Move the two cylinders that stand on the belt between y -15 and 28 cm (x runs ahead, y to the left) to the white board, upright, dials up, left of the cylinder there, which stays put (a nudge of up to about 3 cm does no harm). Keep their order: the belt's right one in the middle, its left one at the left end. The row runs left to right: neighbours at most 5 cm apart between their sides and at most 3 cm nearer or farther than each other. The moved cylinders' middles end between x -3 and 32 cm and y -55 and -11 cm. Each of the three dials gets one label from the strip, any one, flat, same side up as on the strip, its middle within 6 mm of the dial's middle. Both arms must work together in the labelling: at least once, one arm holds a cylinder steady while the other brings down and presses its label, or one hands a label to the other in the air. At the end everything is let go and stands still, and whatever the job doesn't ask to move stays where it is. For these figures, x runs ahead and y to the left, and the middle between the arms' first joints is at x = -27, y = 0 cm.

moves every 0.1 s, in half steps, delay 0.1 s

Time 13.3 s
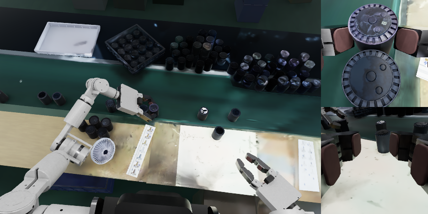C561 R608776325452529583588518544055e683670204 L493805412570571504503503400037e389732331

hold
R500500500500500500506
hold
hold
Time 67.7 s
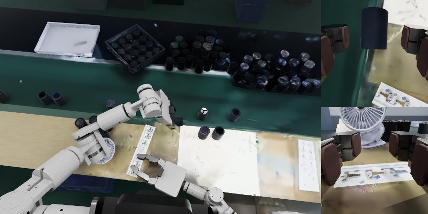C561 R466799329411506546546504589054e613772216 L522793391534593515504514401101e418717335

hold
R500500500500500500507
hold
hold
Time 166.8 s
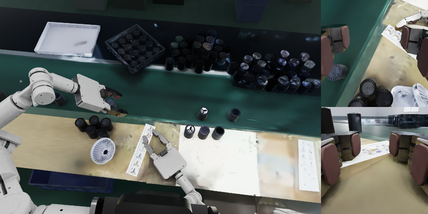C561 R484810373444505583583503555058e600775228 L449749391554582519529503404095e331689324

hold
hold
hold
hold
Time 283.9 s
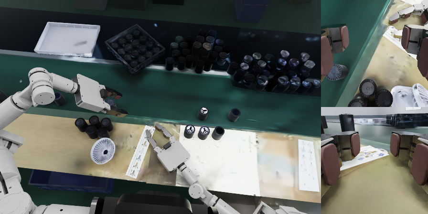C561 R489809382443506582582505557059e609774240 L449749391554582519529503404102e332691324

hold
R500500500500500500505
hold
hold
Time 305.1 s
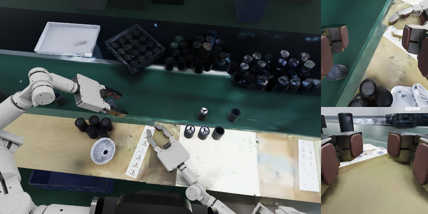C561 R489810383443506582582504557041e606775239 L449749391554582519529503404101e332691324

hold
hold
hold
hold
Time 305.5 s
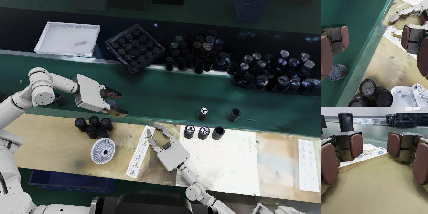C561 R489810383443506582582504557041e606775238 L449749391554582519529503404102e332691324

hold
R500480500
R502462501
R508448498
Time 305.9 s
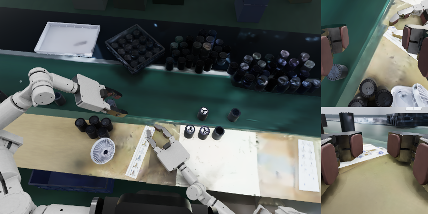C561 R488808382442507581582504558041e603775234 L449749391554582519529503404101e332691324

R512434501
R524426500
R537422499499500502500
R553432498497492498500
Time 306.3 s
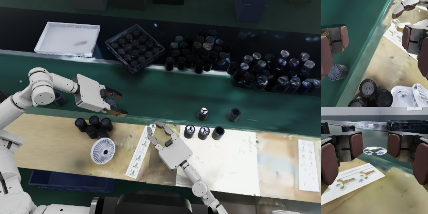C561 R492793382441507581581504558041e594774222 L449749391554582519529503404101e332691324

R563442497495486497500e484494481
R580454500495484494500e523500509
R586462496493480495500
R593472496496478492500
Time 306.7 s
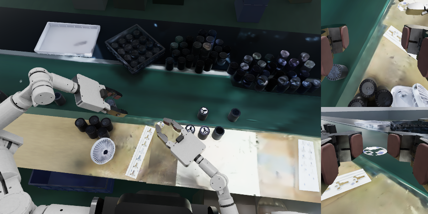C561 R505784379431513571572506569041e597773221 L449749391554582519529503404102e332691324

R600476499497480491500e595496556
R600482499496482492500e576490545
R599482498496484495500
R602488497501490498500
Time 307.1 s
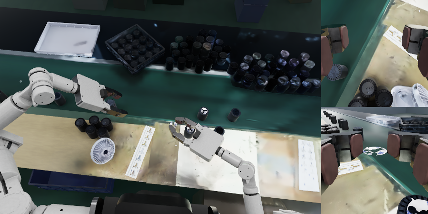C561 R525779378422518560562505579041e616771230 L449749391554582519529503404100e332691324

R601492495502494501500
R599498493501498503500
R599498493503498502500
R597498494
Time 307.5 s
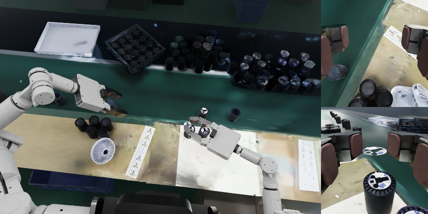C561 R545777376419515557558504581041e629767232 L449749391554582519529503404102e332691324

R598500495501498503500
R598500492502496504500
R601498495
R597498494502498504500
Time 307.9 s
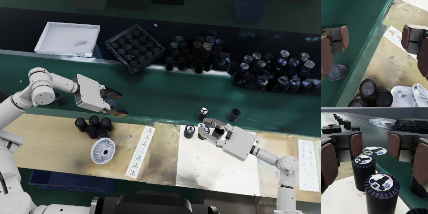C561 R565778374418513555556505582041e638763234 L449749391554582519529503404101e332691324

R594498494
R586502496502498504500
R574506495
R556514500
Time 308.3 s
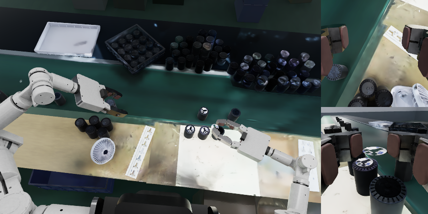C561 R582779372416510554554505584041e644760237 L449749391554582519529503404101e332691324

R539522500
R518514498
R506504502
hold
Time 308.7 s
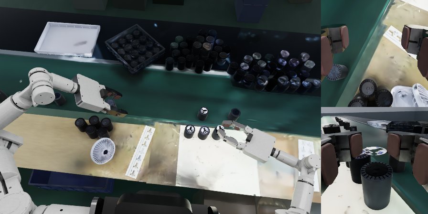C561 R588781372417510554555505583041e645759239 L449749391554582519529503404102e332691324

hold
hold
hold
hold
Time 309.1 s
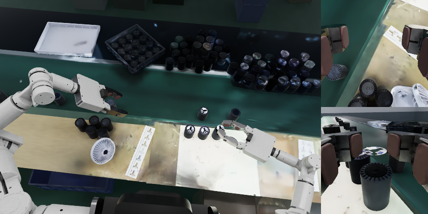C561 R588781372417510554555505583041e645759239 L449749391554582519529503404101e332691324

hold
hold
hold
hold
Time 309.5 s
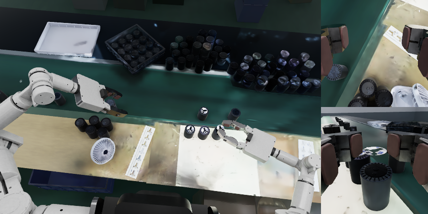C561 R588781372417510554555505583041e645759239 L449749391554582519529503404101e332691324

hold
hold
hold
hold
hold
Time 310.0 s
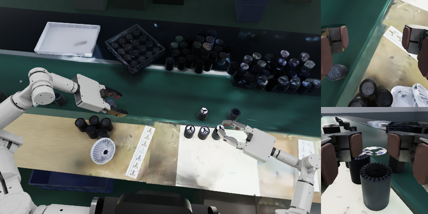C561 R588781372417510554555505583041e645759239 L449749391554582519529503404101e332691324

hold
hold
hold
hold
hold
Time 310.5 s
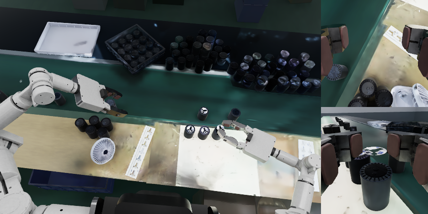C561 R588781372417510554555505583041e645759239 L449749391554582519529503404100e332691324

hold
hold
hold
hold
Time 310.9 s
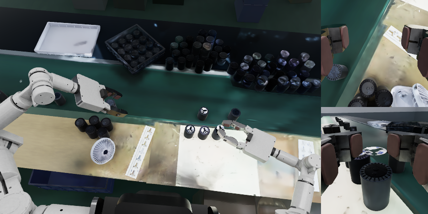C561 R588781372417510554555505583041e645759239 L449749391554582519529503404102e332691324

hold
hold
hold
hold
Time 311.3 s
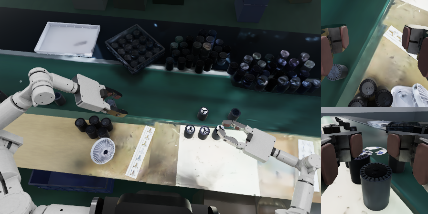C561 R588781372417510554555505583041e645759239 L449749391554582519529503404101e332691324

hold
hold
hold
hold
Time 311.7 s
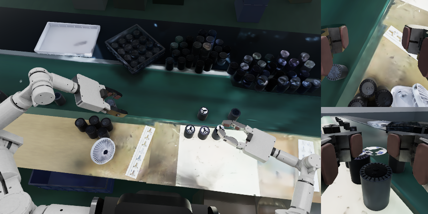C561 R588781372417510554555505583041e645759240 L449749391554582519529503404101e332691324

R504516498
R508530498
R507532500
R503532502
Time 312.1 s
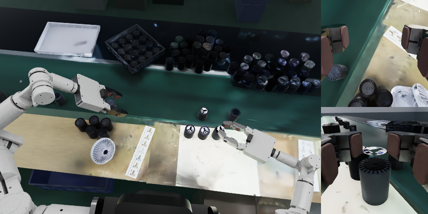C561 R589785372417510555555505583041e645759241 L449749391554582519529503404102e332691324

R500524500
R500516500
R500512500
R500508500
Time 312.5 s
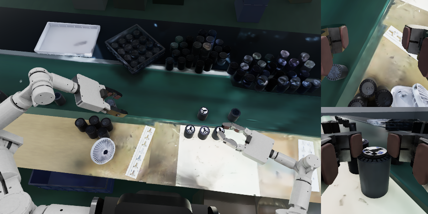C561 R590789372417510555555505583041e644759242 L449749391554582519529503404100e332691324

hold
hold
hold
hold
hold
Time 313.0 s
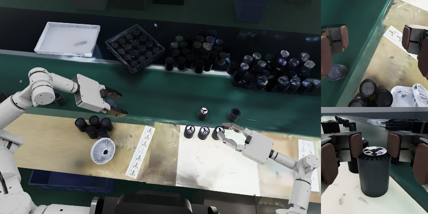C561 R589789372417509555555505583041e644759242 L449749391554582519529503404100e332691324

hold
hold
hold
hold
hold
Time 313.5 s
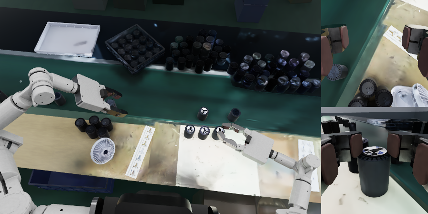C561 R589789372417509555555505583041e644759242 L449749391554582519529503404100e332691324

hold
hold
hold
hold
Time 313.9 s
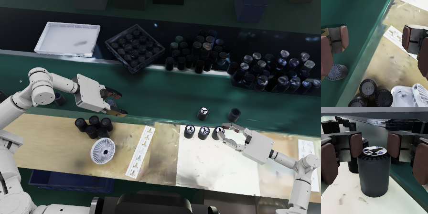C561 R589789372417509555555505583041e644759242 L449749391554582519529503404101e332691324

hold
hold
hold
hold
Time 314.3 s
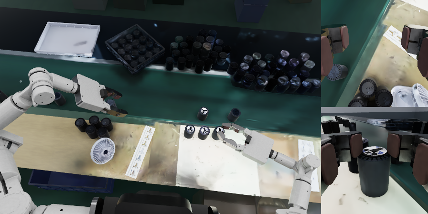C561 R589789372417509555555505583041e644759242 L449749391554582519529503404102e332691324

hold
hold
hold
hold
hold
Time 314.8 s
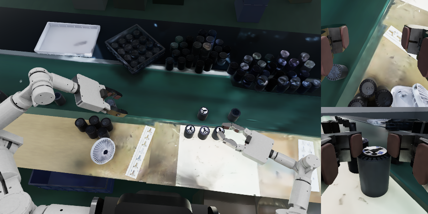C561 R589789372417509555555505583041e644759243 L449749391554582519529503404102e332691324

hold
hold
hold
hold
hold
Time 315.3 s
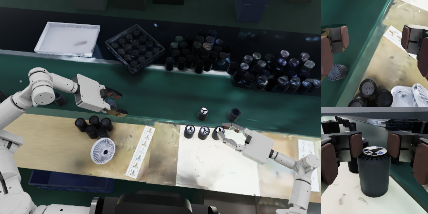C561 R589789372417509555555505583041e644759243 L449749391554582519529503404102e332691324

hold
hold
hold
hold
hold
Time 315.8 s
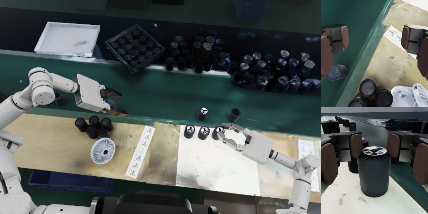C561 R589789372417509555555505583041e644759243 L449749391554582519529503404102e332691324

hold
hold
hold
hold
hold
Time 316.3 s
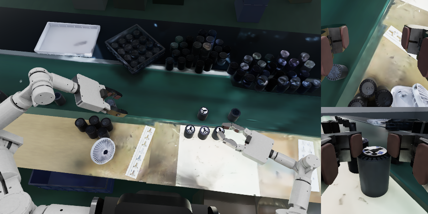C561 R589789372417509555555505583041e644759243 L449749391554582519529503404102e332691324

hold
hold
hold
hold
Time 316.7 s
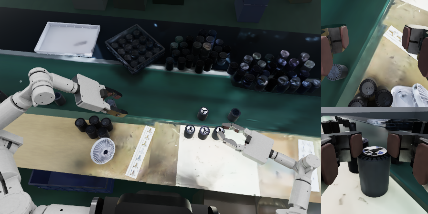C561 R589789372417509555555505583041e644759243 L449749391554582519529503404100e332691324

hold
hold
hold
hold
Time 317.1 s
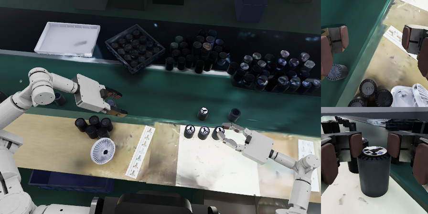C561 R589789372417509555555505583041e644759243 L449749391554582519529503404102e332691324

hold
hold
hold
hold
